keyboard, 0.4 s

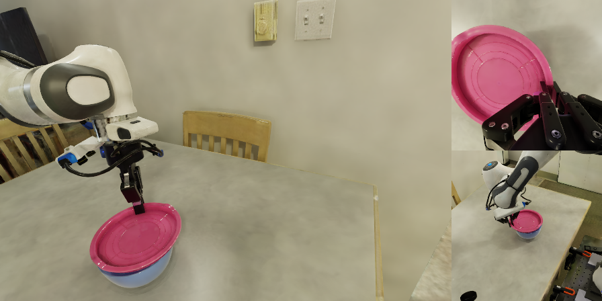R -229 344 407, 6 98 -18, -29 19 94, 11. Camera 435, -3 46 89, 100 7 0

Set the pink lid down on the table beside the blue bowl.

> a13 r26 w21 x11
